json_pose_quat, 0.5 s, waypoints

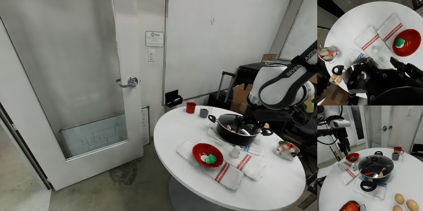R 494 58 181, -1 0 -100, 60 80 0, 75. Camera 344 731 605, 71 -53 -47, -59 -81 3
{"arm": {"position": [0.494, 0.058, 0.181], "rotation": [0.004, -0.318, -0.948, -0.001], "gripper": 0.075}}

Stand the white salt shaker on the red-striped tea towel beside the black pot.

{"arm": {"position": [0.497, 0.055, 0.183], "rotation": [0.001, -0.313, -0.950, 0.003]}}
